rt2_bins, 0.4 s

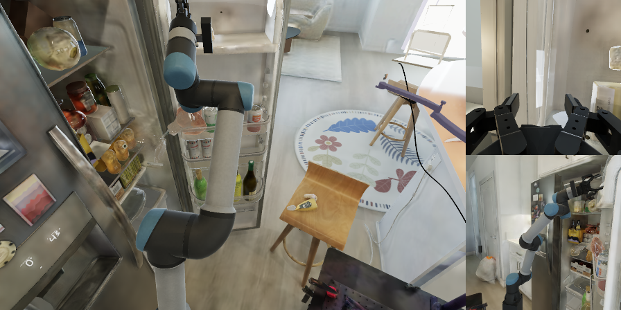R 645 -158 1600, 91 -30 29, 28 -9 -96, 60. Camera -199 1 1797, 68 -25 -69, -34 -94 0

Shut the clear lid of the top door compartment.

0 136 125 122 128 129 128 76
